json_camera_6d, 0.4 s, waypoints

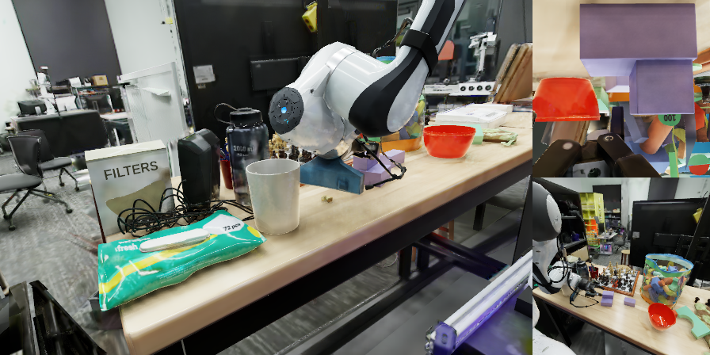R 229 -58 711, 60 13 79, -78 -16 61, 58. Camera 271, -8 -94 -32
{"arm": {"position": [0.229, -0.058, 0.711], "rotation": [-0.208, 0.978, -0.008, -0.775, -0.160, 0.611], "gripper": 0.058}}

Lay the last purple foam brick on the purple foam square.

{"arm": {"position": [0.233, -0.090, 0.721], "rotation": [-0.117, 0.956, -0.267, -0.865, 0.034, 0.500], "gripper": 0.066}}
